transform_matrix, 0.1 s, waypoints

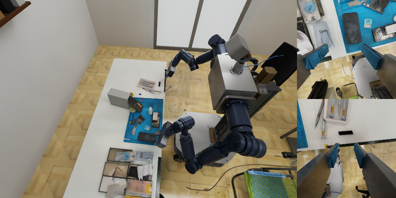R 378 -367 125, 31 -5 -95, -9 -100 2, 31. L 413 281 141, 34 -11 -93, -25 -97 2, 70. Camera 420 710 1197, 7 -59 -80, -99 -12 -1
right matrix: 0.945 -0.093 0.313 0.378 -0.082 -0.996 -0.046 -0.367 0.316 0.018 -0.949 0.125; gripper: 0.031
left matrix: 0.906 -0.246 0.344 0.413 -0.223 -0.969 -0.106 0.281 0.360 0.019 -0.933 0.141; gripper: 0.070

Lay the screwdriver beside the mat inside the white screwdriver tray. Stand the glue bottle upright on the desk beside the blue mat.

right matrix: 0.943 -0.099 0.317 0.410 -0.089 -0.995 -0.045 -0.336 0.320 0.015 -0.947 0.118; gripper: 0.030
left matrix: 0.864 -0.348 0.364 0.422 -0.311 -0.937 -0.156 0.220 0.396 0.022 -0.918 0.140; gripper: 0.069
